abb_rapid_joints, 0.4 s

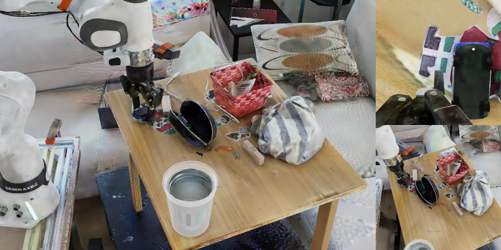R joints -8 -34 31 -157 21 125 141, 331 136 23, 0 0 -100, 73 -69 0, 52. Camera 376 -894 867, 6 74 -66, 100 -9 -1
MoveAbsJ [-8.3,-33.9,31.5,-156.7,20.6,124.8,140.5], vmax, fine, tool0;
g_MoveTo 51.7;

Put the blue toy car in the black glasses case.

MoveAbsJ [-8.4,-33.3,31.6,-156.9,20.7,125.5,140.6], vmax, fine, tool0;
g_MoveTo 47.7;
